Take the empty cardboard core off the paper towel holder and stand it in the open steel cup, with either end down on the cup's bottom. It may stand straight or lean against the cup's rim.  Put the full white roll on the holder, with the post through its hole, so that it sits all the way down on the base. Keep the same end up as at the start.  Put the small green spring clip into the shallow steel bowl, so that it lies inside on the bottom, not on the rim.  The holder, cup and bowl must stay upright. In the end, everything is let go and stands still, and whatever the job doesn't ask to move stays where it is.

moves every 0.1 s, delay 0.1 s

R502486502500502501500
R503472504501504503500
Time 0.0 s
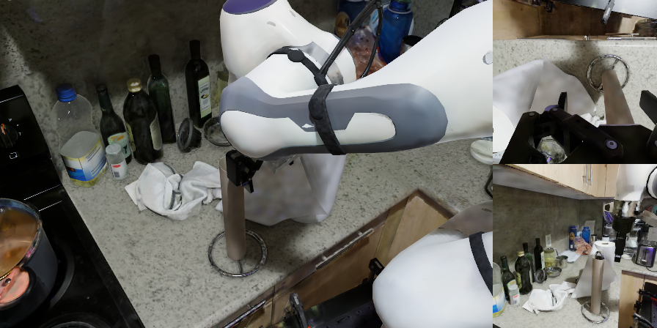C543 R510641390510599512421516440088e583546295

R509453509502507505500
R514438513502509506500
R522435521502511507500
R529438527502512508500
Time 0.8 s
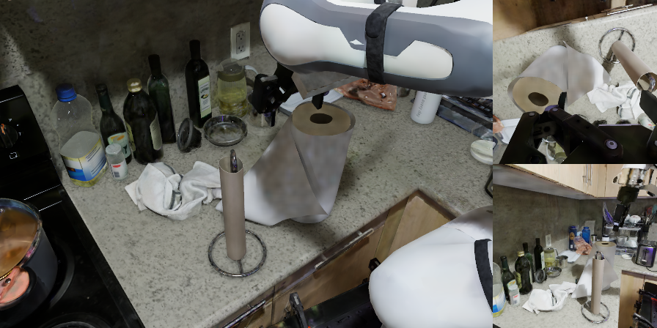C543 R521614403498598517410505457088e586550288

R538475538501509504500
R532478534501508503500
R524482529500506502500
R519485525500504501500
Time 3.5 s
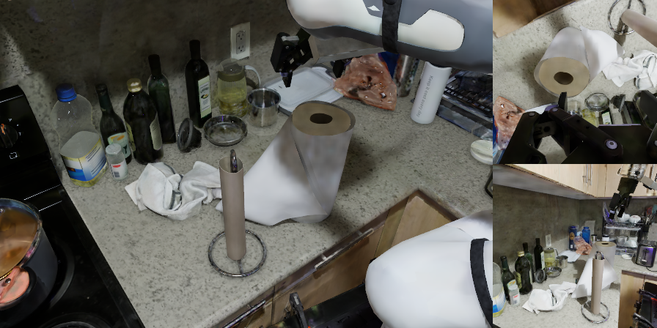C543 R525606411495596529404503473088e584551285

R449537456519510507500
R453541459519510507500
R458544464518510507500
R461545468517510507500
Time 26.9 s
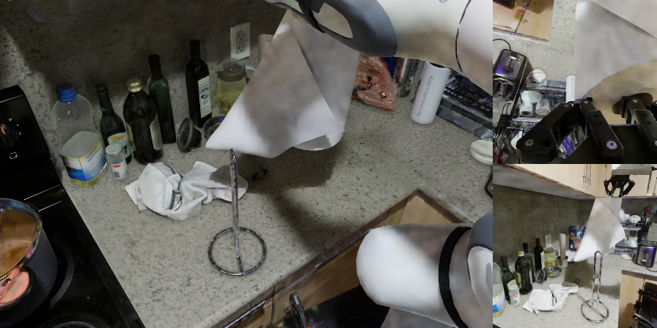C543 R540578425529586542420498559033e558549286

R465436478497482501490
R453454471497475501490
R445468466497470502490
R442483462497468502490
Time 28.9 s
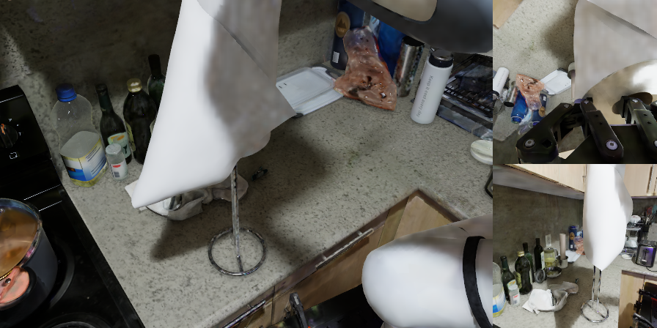C543 R504560402498588548400497500033e573551283

hold
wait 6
R500507500
R500514500
R500520500499500500490
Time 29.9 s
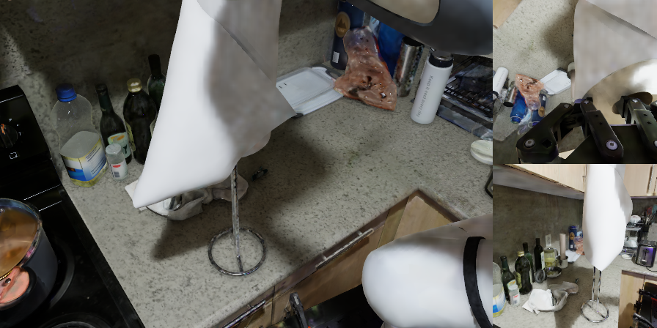C543 R504561402497588548400497500033e573551283

R501522499
R501522498
R501521498
R502522498
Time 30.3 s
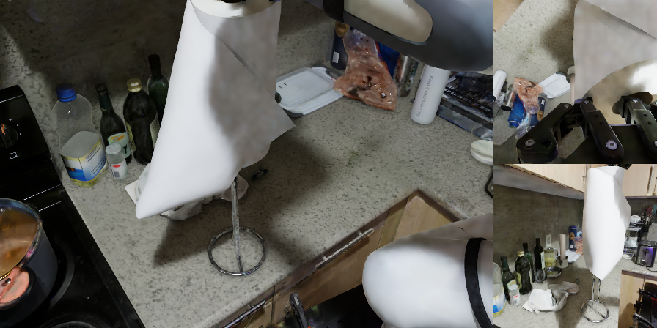C543 R503568402497588547400497499033e574552282

R502524497
R502532498
R502539498
R502548498
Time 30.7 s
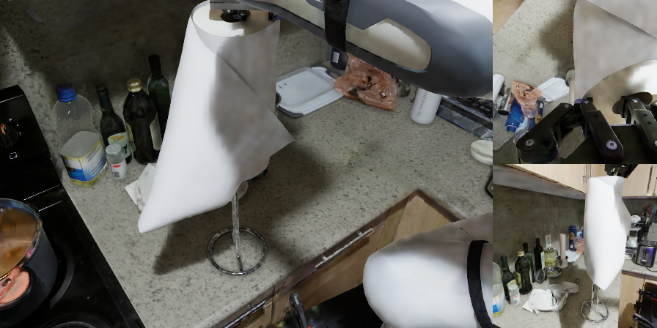C543 R504576402496588546400497498033e576554279

R502555497
R502560497
R503563496501503500490
R504564497501503501490
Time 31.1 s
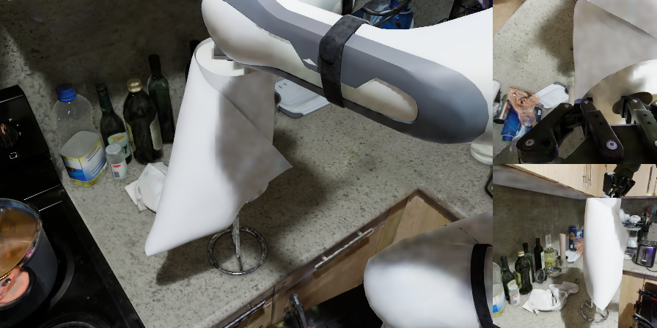C543 R503591402496589546400497498033e577556277

R505564497502503501490
R505563498502503501490
R505562497502503500490
R505560497
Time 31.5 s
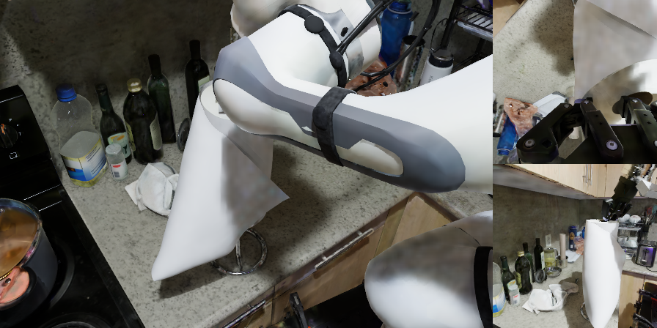C543 R504611402496589546400496498033e579557276

R505558498
R504550499
R502543499
R501536499
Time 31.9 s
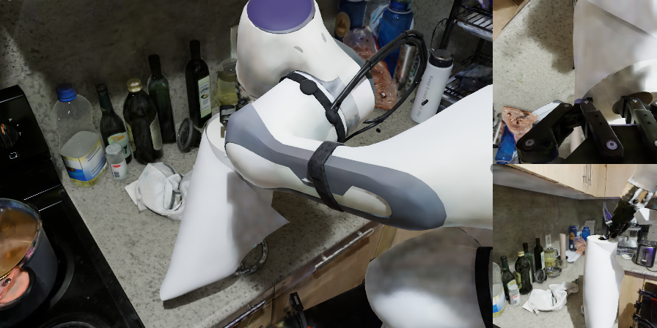C543 R505627402496588547400496498033e578557275

R499532500
R498530500
R498529500
R498526499
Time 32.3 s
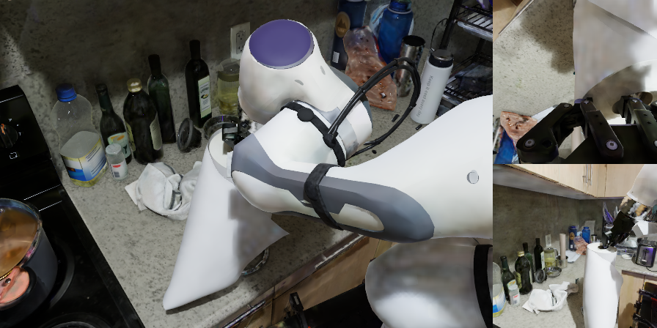C543 R506636402496588548400496499033e577556277

R499524499
R499519500
R499515500
R499511500
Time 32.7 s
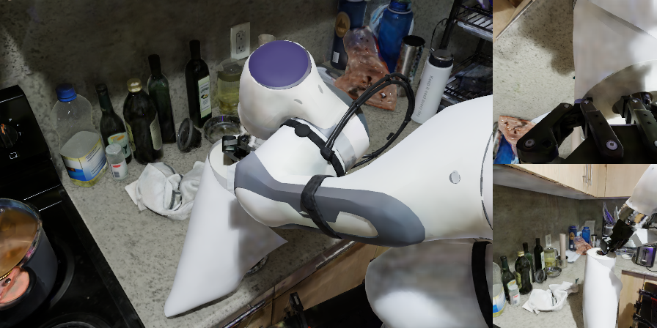C543 R506642401496588548400496498033e576554279

R499507501
R499505501499502500514
R500504501499502500514
R500504501500502500514
